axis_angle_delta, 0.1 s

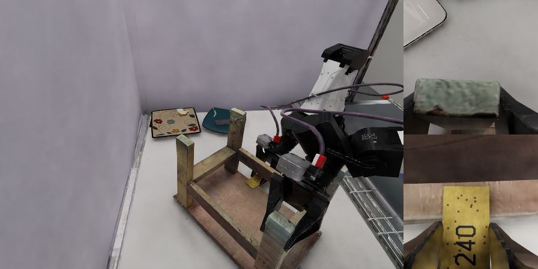R 362 -61 35, 76 48 -43, 55 -84 3, 37. L 432 247 229, 73 61 -32, 63 -77 -2, 48. Camera 583 472 644, -5 -79 -61, -100 6 0

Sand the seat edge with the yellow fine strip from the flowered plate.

right position: 1.9 -4.3 -1.0; rotation: 0.33 0.41 -0.85 9.9; gripper: 0.0
left position: 0.0 0.0 0.0; rotation: 0.58 0.78 -0.24 0.1; gripper: 0.5
